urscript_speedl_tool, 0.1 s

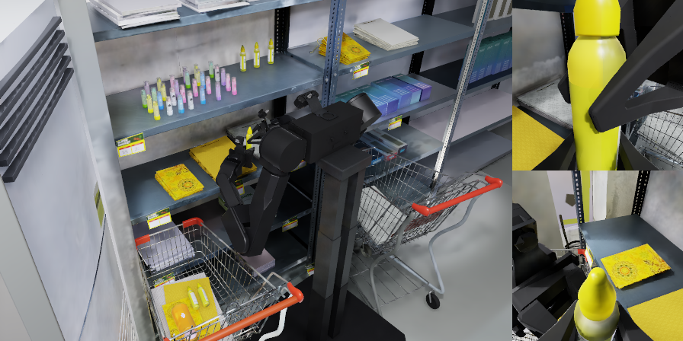R -29 941 1603, -93 31 -22, -23 0 97, 27. L -26 986 1606, 44 0 90, 90 1 -44, 28. Camera 1214, 0 56 83, 100 0 0

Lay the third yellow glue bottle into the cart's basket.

speedl(in_tool([-0.003, -0.010, -0.004, 0.00, 0.00, 0.00]), a=5) # right
rq_move(116) # right
speedl(in_tool([-0.008, 0.009, -0.004, 0.00, 0.00, -0.04]), a=5) # left
rq_move(255) # left
